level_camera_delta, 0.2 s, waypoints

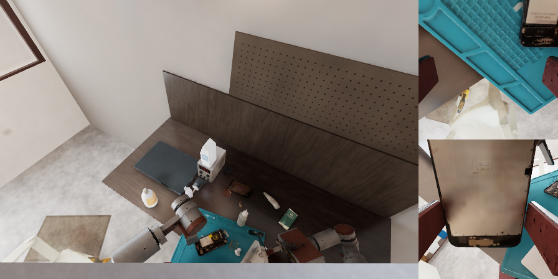R 219 806 122, -94 14 -30, -15 61 78, 65. L -82 908 256, 0 100 2, 38 1 -92, 84. Base. Camera 981, 1 76 64, 100 -1 0

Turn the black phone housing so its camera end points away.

R538467529514518520490 L500500500500500500500 B500500500
